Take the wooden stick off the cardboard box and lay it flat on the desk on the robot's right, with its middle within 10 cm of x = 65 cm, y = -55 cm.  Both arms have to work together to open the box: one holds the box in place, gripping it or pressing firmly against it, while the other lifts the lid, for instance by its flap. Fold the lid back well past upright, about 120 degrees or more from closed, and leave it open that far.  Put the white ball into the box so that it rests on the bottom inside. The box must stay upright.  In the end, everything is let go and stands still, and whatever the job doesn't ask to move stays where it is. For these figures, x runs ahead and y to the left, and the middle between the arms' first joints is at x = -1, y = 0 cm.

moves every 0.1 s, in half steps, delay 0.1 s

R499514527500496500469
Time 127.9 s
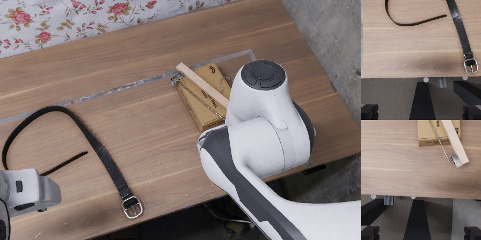C563 R533682325503600499594498534078e567593220 L415680287500600500596500528078e449594177

R501526554500490500469
R501534571500488500486
R501532568499488501508
R501526562500488500500
R501528562500490500500
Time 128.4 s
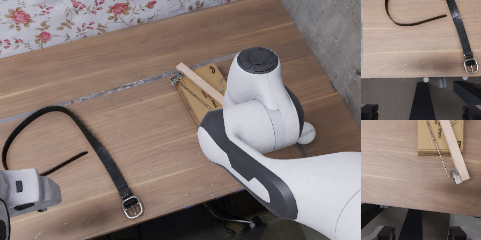C563 R533689339502600499590499543048e563589236 L415680287500600500596500528078e449594177

R500530564500490500500
R500530564500488500500
R500528564501488501500
R500530564501488501500
R500532564499490501500
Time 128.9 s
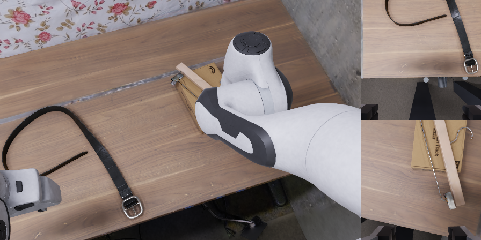C563 R533697356502600500585498553048e557588255 L415680287500600500596500528078e449594177

R498532562499490501500
R497532564499488501500
R500534561501488501500
R501534559500490500500
R500538558499490501500
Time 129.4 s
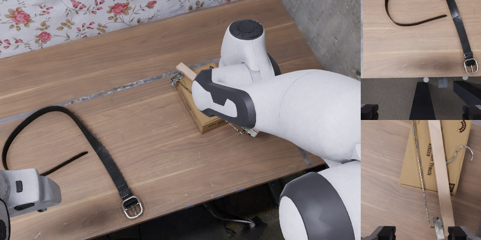C563 R533706371502600500579499561048e552592273 L415680287500600500596500528078e449594177

R498540557499488501500
R498538554500490503500
R499524533
R499518524501494501500
R499518521500492500500
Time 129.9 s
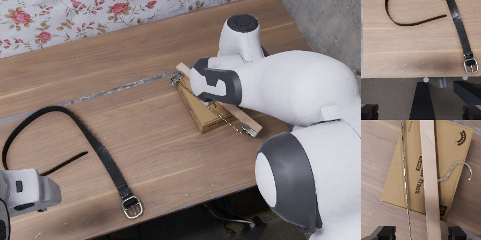C563 R533714382500600500574500567048e549598286 L415680287500600500596500528078e449594177

R500526525
R499522524500496500500
R497512517
R497510511
R499512513499498501500
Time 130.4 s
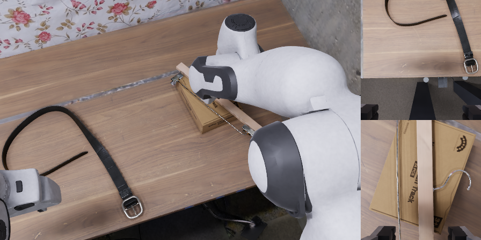C563 R533718387501600500572499569048e548601290 L415680287500600500596500528078e449594177

R500512514
R500512514499496501500
R499510510
R497506506
hold
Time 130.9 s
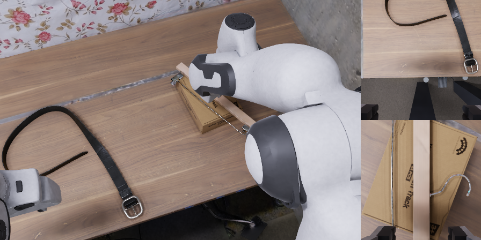C563 R533721389500600499571500571048e548603294 L415680287500600500596500528078e449594177

hold
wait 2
R500526500
R499550501
R499564504
R499550504
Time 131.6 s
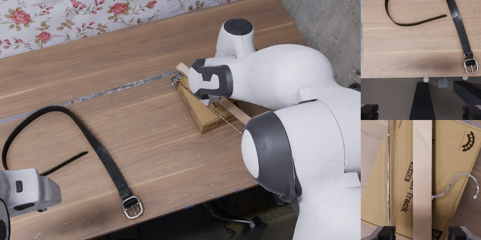C563 R533730389500600499571501571048e547605297 L415680287500600500596500528078e449594177

R499526501
R499520501
R499522501
R500524503
R500514503
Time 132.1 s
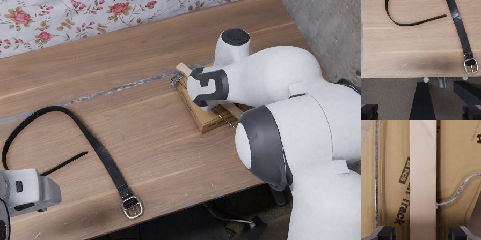C563 R533736389500600499571501571048e546609301 L415680287500600500596500528078e449594177

R499510501
R500512500
R500518500
R501518501
R499512501
